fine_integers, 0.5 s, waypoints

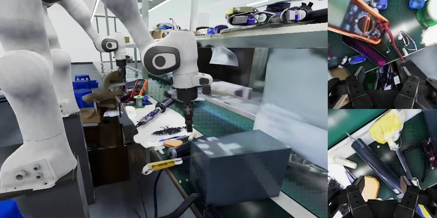R 479 -397 122, 13 -1 -99, -51 -86 -6, 64. L 395 412 167, 5 5 -100, -41 -91 -6, 64. Camera 147 -904 399, 38 86 -34, 91 -41 0
47933,-39713,12250,-29960,8338,-2042,6358,39452,41241,16685,-30134,6540,-574,6384

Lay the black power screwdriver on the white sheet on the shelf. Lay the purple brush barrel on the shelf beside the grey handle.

48009,-39631,9671,-30848,2283,-2916,5400,39581,43013,12527,-30696,-487,-1202,6100
